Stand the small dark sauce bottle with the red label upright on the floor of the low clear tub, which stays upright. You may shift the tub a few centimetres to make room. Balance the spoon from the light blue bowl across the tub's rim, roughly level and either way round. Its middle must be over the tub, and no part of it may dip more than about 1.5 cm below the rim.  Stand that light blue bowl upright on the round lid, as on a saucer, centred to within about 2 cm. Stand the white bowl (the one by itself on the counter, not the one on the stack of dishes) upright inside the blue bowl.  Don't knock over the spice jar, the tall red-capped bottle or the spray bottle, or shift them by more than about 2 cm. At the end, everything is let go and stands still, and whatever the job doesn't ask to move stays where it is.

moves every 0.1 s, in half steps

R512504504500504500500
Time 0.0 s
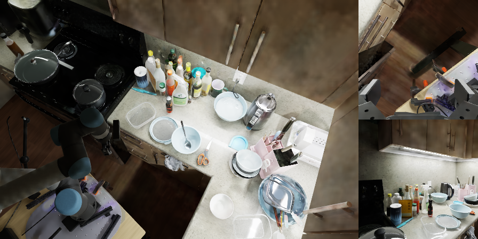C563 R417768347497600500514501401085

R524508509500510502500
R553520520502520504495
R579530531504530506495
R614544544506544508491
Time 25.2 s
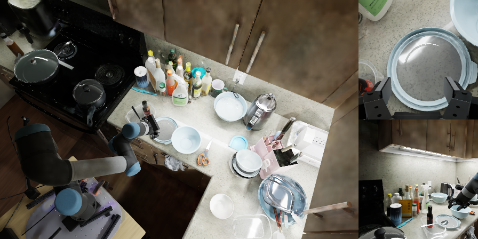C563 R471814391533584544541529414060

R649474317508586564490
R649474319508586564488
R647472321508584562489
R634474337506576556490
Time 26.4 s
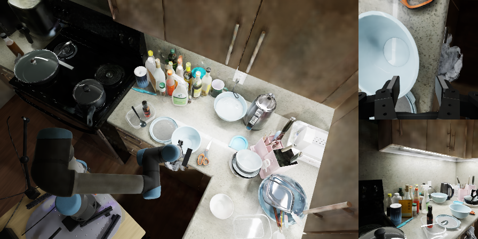C563 R503809352513593533465536413043

R506500496
R504500498
hold
hold
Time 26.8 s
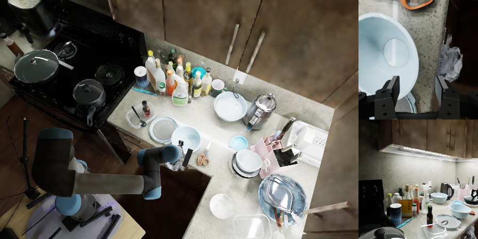C563 R503809351513593533464536414043

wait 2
R502512504
R504524510
R509554520
R513582531
R515606539
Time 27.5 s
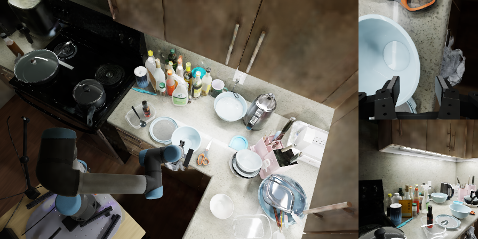C563 R505814353513593534465536414043

R514622545
R510612540
R507598534
R503576526
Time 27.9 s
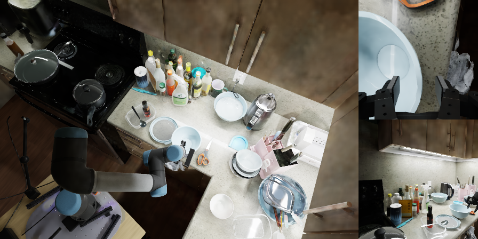C563 R507827358513593534465536414043

R499558518
R498538512498500500486
R496522506498500500486
R494514504498500500460
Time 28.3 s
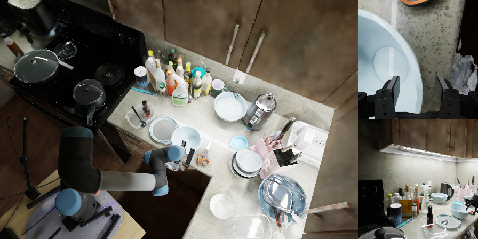C563 R508831360514593533465536414038

R494508502498500502460
R494506502500500502466
R494506500500500502472
R494504500500500502482
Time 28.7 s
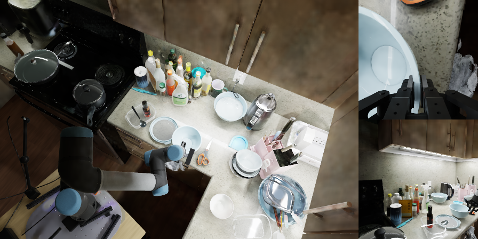C563 R508832360513593533464536414007

R494504500500500500493
R496504500500500500493
R496502500500500500493
hold
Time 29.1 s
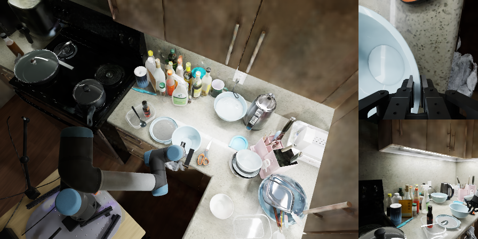C563 R507833360513593533464535414007

hold
hold
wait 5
R502482500
R502468500
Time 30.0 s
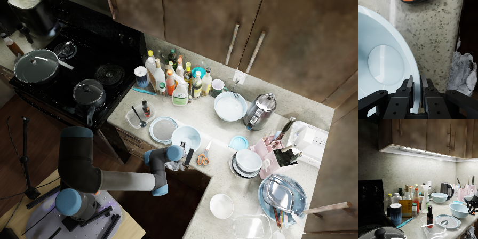C563 R507832360513594533464535414007

R490438510
R477410519
R434420550
R393438578
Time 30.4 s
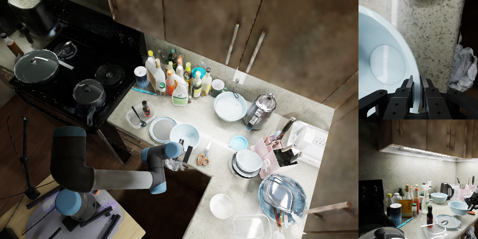C563 R503825362513594533464535414007

R360464601
R338484614
R342496610
R352502603
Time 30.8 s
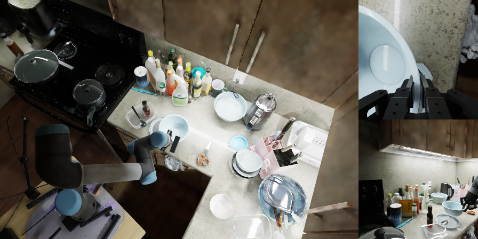C563 R485822375513594533464535413007

R383502580
R412502561
R442500540
R467500523
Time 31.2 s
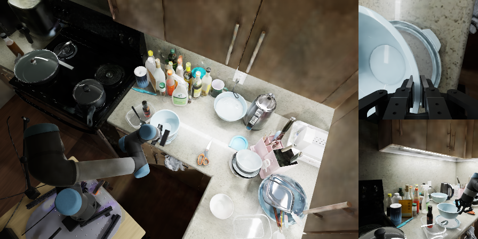C563 R473822383513594533464535413007

R484498511
R494498506
R498498502
hold
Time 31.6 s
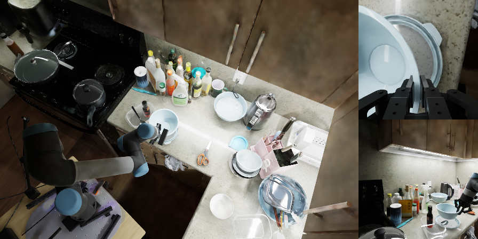C563 R472822384513594533464535414007

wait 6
R500516500498498502493
R498532498
R496548498496498502493
R494560498494498504493
R494556498494500504493
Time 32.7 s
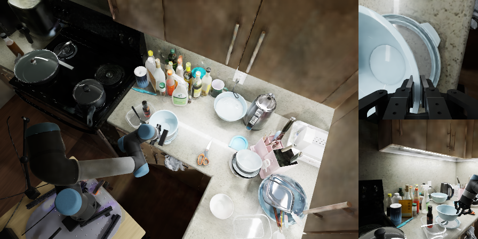C563 R472826384513594532465534413007

R494548498
R496536500498500502525
R498524500498500502525
R498516500500500500525
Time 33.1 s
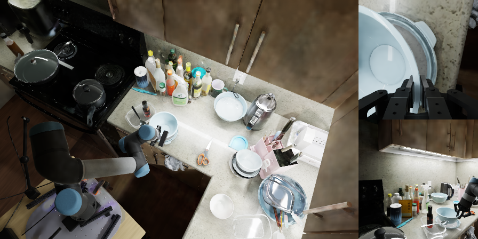C563 R471830384512594531464533413009

R498510500500500500525
R498508500500500500520
R498508500500500502505
R498506500
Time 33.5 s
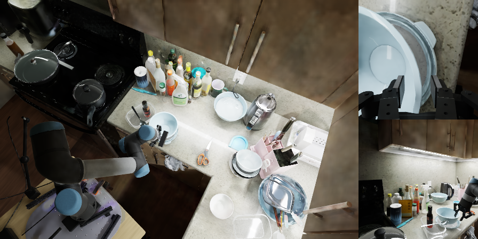C563 R471831384512594531465533413032

R498506500
hold
hold
hold
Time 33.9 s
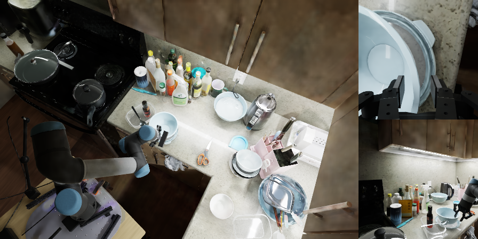C563 R471832384511595531464533412032

hold
hold
R502496500
R502496500
R502496500
R502496500
R502496500
R502496500
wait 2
R500484496
R496472492
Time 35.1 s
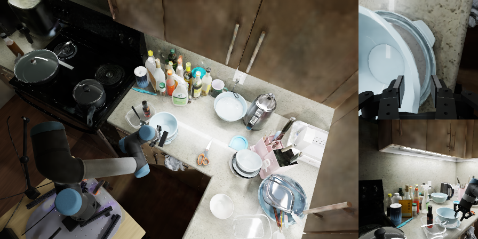C563 R471831384511594531464533413032

R495440476
R493410464
R519406423500510498500
R544412386502520496500
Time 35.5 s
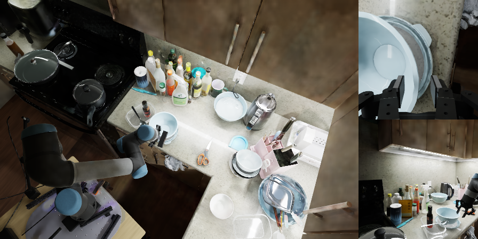C563 R471822379512594531463533413032

R574436351502530496500
R595458325504536496500
R607478312504542496500
R613488304504544496500
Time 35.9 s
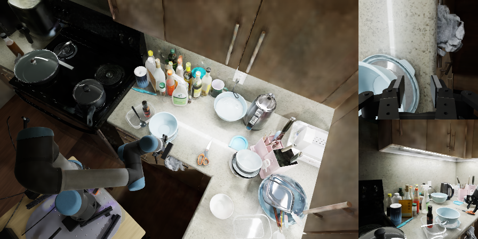C563 R483815360519594530452535420032

R617496302504544496505
R620498300504544496505
R620498300504544496506
R622498300506546494506
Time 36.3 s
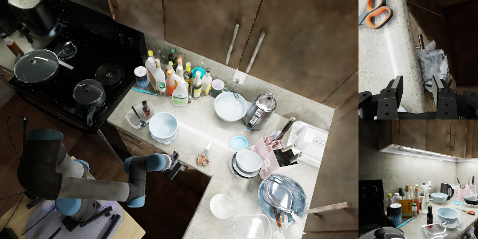C563 R497814336526593527439538431036

R624498300506546494500
R624498300506546494500
R626500301506546494500
R626500301506546496500
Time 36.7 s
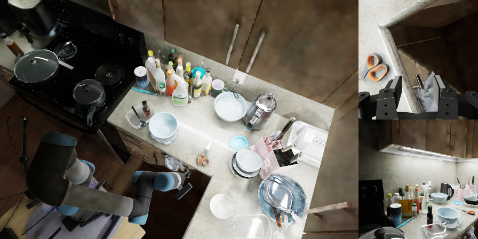C563 R512813313534591524428541444038

R623500302504544496500
R621500304504544496500
R611500322504540496500
R600502342504536496500
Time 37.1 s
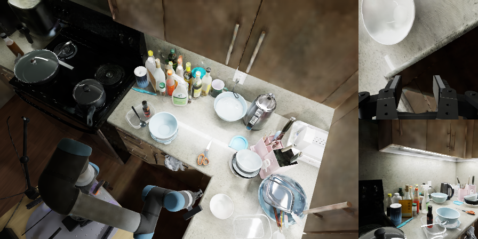C563 R527812290539590519420544459038

R577502377504528498505
R558504406504522498505
R536506439502514500505
R521506465502508500505
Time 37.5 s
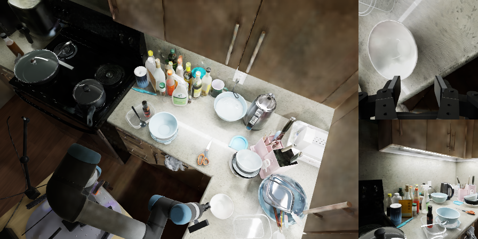C563 R535812277542589516417545468041

R511508482
R506508492
R502508496
R502508498
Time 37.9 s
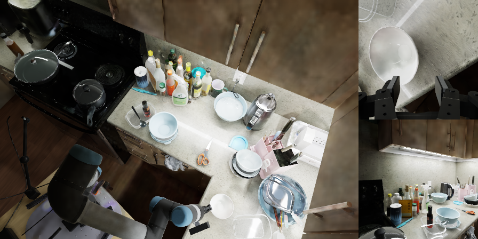C563 R536812275542589516416545469042

R500506500
R500506500
hold
hold
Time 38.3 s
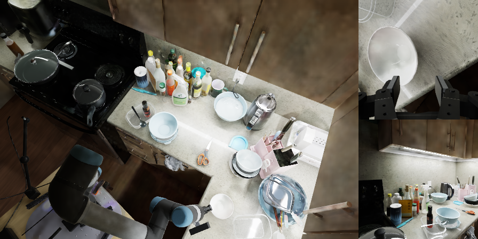C563 R536813275542589516416545469042

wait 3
R506510502
R514522503
R530550505
R544574508
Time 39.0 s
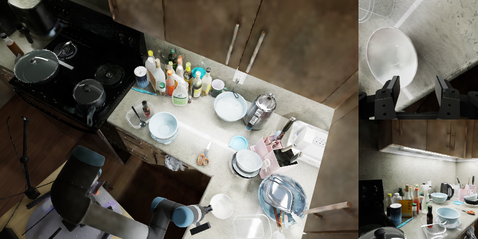C563 R537816275542589516416545469042

R556596512
R562612514
R557604516
R550592514
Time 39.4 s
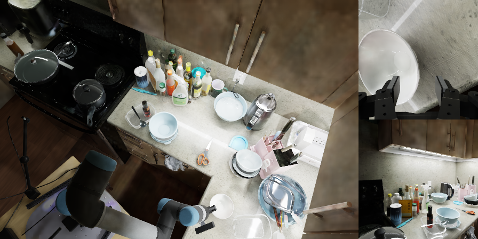C563 R544828277542589516416545469042

R536570511
R526552509
R516532507500500500486
R510516504500500500486
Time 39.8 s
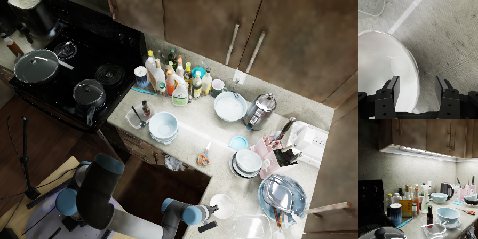C563 R547835278542589516416545469042

R506508502500500500460
R504502502498500500460
R502500502498500500466
R502500502498500500472
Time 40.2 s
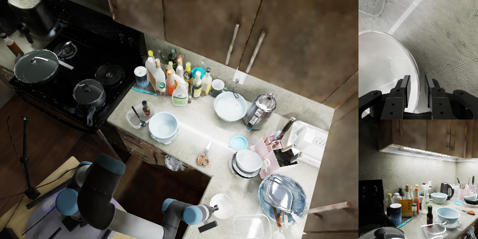C563 R548835278542589516416545469012

R500500502500500500482
R500500500500500500495
R500498500500500500495
R500498500500500500495
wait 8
R496486506
R494474512500496500495
R483442525498490502495
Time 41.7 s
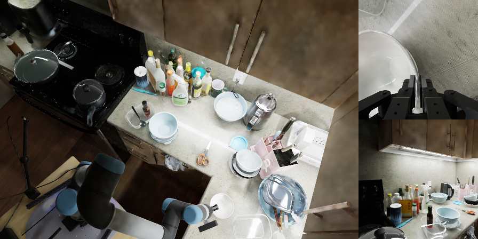C563 R548835278542589516416545469005

R475416539498486502495
R455388566496478504495
R441366592496474504495
R419374623496468506495
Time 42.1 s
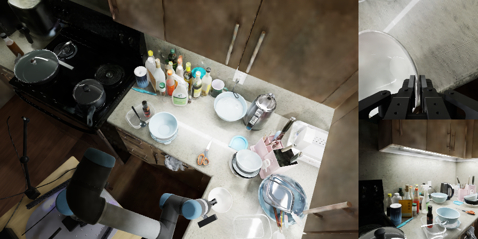C563 R543822285539590518418543462005

R402388646494466506495
R388420668494464508495
R379448680494466508495
R373468687494466508495
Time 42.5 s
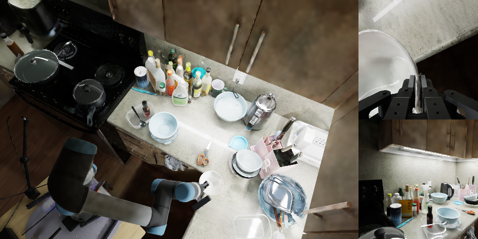C563 R531810304534592521423540450005

R369482691494466508495
R369490691494466508495
R367494693494466506495
R367496693494466506495
